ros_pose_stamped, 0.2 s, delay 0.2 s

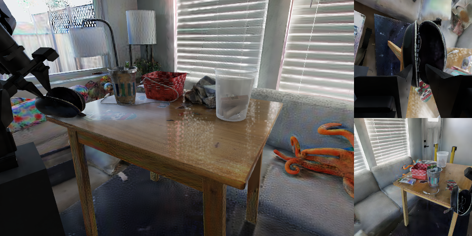R 136 207 78, 43 21 -88, 80 36 48, 23. Camera 39 -481 229, 61 70 -37, 75 -66 -1
pose: {position: {x: 0.1355, y: 0.2073, z: 0.0780}, orientation: {x: 0.525, y: 0.815, z: 0.211, w: 0.129}}
gripper: {position: 0.0229}

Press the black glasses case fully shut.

pose: {position: {x: 0.1337, y: 0.2063, z: 0.0775}, orientation: {x: 0.523, y: 0.811, z: 0.224, w: 0.135}}
gripper: {position: 0.0196}
